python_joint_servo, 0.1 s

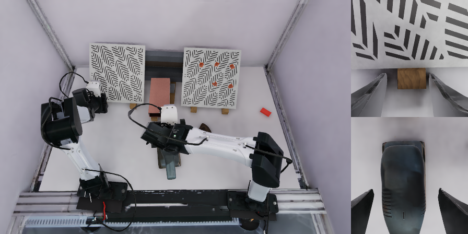R joints 73 101 82 -47 41 53, 202 47 153, 72 12 -69, 18 -98 2, 79. L joints 20 107 44 27 17 13, 421 423 19, 83 0 -56, -1 -100 -1, 51. Camera -173 -6 928, 51 4 -86, 8 -100 0
right.servo_j([1.267, 1.766, 1.435, -0.817, 0.708, 0.929])
right.gripper.move(0.079)
left.servo_j([0.356, 1.871, 0.771, 0.467, 0.302, 0.223])
left.gripper.move(0.051)

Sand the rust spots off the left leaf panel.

right.servo_j([1.270, 1.766, 1.448, -0.820, 0.708, 0.932])
right.gripper.move(0.080)
left.servo_j([0.345, 1.893, 0.782, 0.452, 0.271, 0.201])
left.gripper.move(0.048)
